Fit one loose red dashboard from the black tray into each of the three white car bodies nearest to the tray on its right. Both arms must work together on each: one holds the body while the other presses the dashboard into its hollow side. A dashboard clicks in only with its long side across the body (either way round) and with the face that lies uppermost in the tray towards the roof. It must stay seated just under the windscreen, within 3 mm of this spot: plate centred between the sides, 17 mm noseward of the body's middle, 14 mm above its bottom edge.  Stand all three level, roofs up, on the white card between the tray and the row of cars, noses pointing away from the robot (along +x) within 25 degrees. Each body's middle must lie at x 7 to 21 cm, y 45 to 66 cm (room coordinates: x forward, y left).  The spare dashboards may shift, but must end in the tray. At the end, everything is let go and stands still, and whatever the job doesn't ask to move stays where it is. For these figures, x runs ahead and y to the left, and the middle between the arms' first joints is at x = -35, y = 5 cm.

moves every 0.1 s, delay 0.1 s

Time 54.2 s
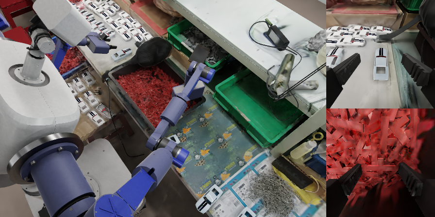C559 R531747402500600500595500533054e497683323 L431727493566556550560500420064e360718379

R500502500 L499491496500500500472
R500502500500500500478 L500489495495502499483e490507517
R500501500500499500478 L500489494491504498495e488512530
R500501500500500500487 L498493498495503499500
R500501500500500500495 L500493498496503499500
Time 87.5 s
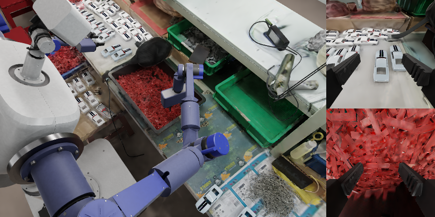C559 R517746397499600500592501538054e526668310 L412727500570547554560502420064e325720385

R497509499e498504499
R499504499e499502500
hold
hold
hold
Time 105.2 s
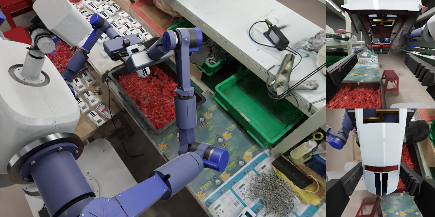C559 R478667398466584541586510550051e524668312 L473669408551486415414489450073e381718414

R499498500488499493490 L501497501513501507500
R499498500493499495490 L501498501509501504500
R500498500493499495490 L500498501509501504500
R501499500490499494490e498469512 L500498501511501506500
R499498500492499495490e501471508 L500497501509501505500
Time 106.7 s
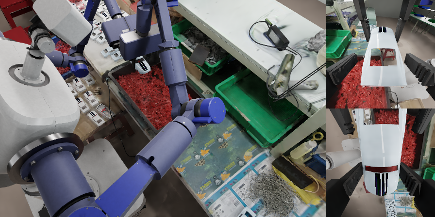C559 R478665398487599502586510549051e518636328 L473665409541545420414490450073e397702443

hold
hold
hold
hold
hold
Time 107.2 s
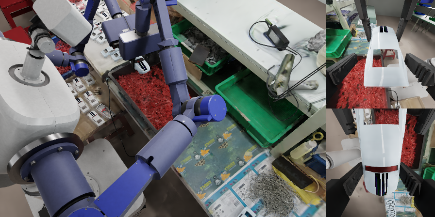C559 R478665398487599502586510550051e518634328 L473665409540546421414490450073e397701444

R501500500 L500500501500500500490
R503500500 L500500501500500500490
R504500500 L500500500500500500495
R504500501e505490496
R503500501e506488496
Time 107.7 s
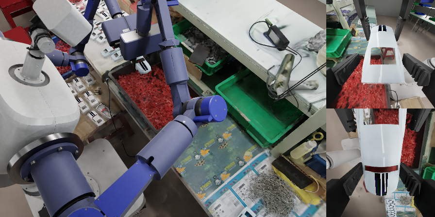C559 R479665398487599502586510549051e519634327 L473665409540546421414490450065e397701444

R502500500 L500499500500500500475
L500499500500500500475
L500500500500500500487
L500500500500500500490
L500500500500500500490
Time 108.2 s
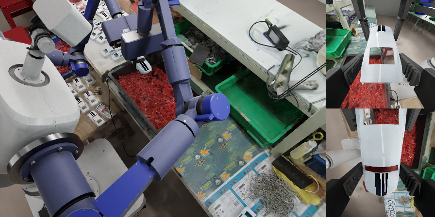C559 R479665399487599502586510550051e520631326 L473665409540546421414490450051e397701444

L500500500500500500490
R500499500500500500532
R500499500500500500532
R500500500500499500521e502492498
R500500500500499500505e502493498
hold
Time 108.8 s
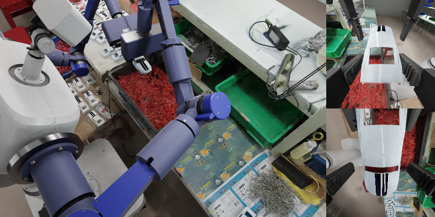C559 R479665399487599502586510550082e520630326 L473665409540546421414490450051e397701444

hold
hold
hold
hold
R507488491e506494495
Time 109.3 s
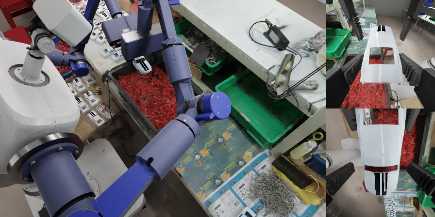C559 R480665399487599502586510550082e521629325 L473665409540546421414490450051e397701444

R519466475e517486486
R522462471e519484484
R512480485e510491491
R503495497
hold
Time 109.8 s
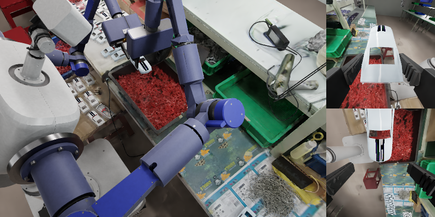C559 R486654390487599502586510550082e527625321 L473665409540546421414490450051e397701444

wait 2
L501502504499497500490e496503499
L502510518497490501490e486511497
L502521537495481503490e473521495
L499532555494472504490e459529492
L490542573493465505490e446533488
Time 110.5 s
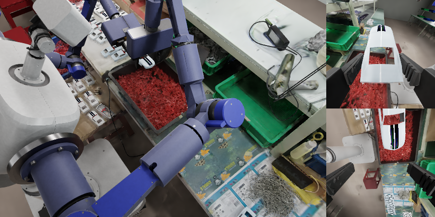C559 R486654390487599502586510550082e527625321 L474671420555543428426485434051e388707442

L476550589494459507490e435534484
L457554599496456508490e427530480
L436553604499455508490e421525477
L417547603503455508490e418517475
L403535596506457508490e420509474
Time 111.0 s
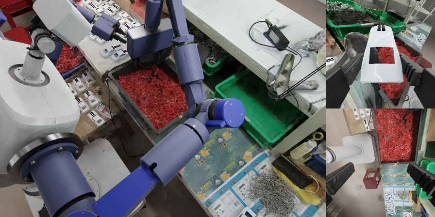C559 R486654390487599502586510550082e527625321 L453695470586548484495475403051e354721433

L397521583509461508490e425502476
L400508567511468508490e433496478
L412498550511475507490e445493482
L433492534509481505490e459492486
L461493518505489503490e476494492
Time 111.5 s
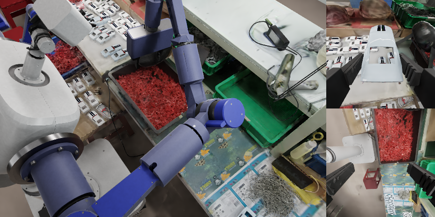C559 R486654390487599502586510550082e527625321 L404701507572555543554495416051e321722423

L485497506502496501490e491498497
L497499501
hold
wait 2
L501506502e500501496
L504523506500502500490e503502485
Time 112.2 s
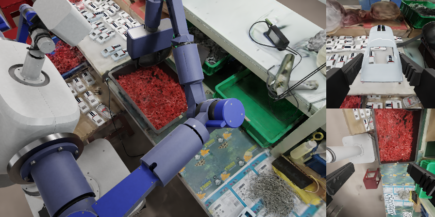C559 R486654390487599502586510550082e527625321 L398700510568555549560498420051e316721420

L507544509500503499490e507504472
L506563508500502499490e510504460
L503577504e511502453
L498583498500499500490e511500452
L494580492e511498455
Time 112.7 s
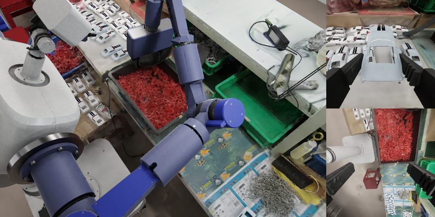C559 R486654390487599502586510550082e527625321 L400729514570554548557500418051e319722405

L493567488499498501490e509497463
L495542490e505497477
L498516495e502498489
L499503499
hold
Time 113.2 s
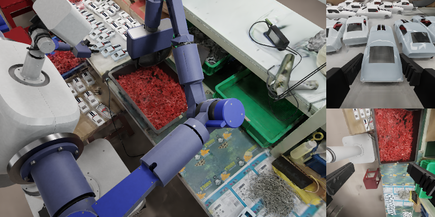C559 R486654390487599502586510550082e527625321 L398753510568555548558500419051e323721391

hold
hold
L501500500500499500514
L500499500501499500514
L500500499500500500508
hold
